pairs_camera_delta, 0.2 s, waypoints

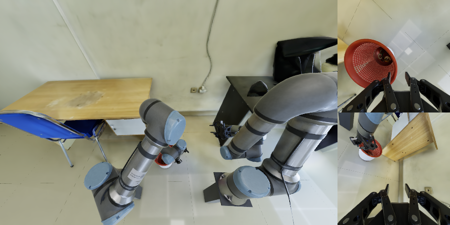R 345 132 815, -50 5 87, -10 -100 1, 53. L 45 441 943, -15 69 70, 68 59 -44, 48. Camera 548, -3 -70 -72

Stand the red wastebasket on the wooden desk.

R: position x=+0 y=+0 z=+0 rotation rx=-0.1 ry=+0.0 rz=+0.0 | L: position x=-4 y=+12 z=+13 rotation rx=+0.0 ry=+0.0 rz=-0.1 grip=-1
